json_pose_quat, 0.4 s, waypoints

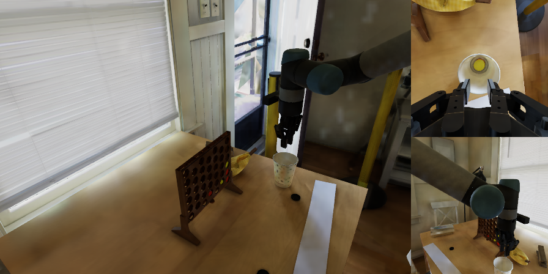R 536 -322 183, 0 0 -100, -35 -94 0, 27. Camera 402 486 633, 43 -77 -47, -88 -46 -6
{"arm": {"position": [0.536, -0.322, 0.183], "rotation": [0.000, 0.984, -0.180, -0.002], "gripper": 0.027}}

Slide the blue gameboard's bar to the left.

{"arm": {"position": [0.624, -0.215, 0.113], "rotation": [0.031, 0.981, -0.129, 0.140]}}
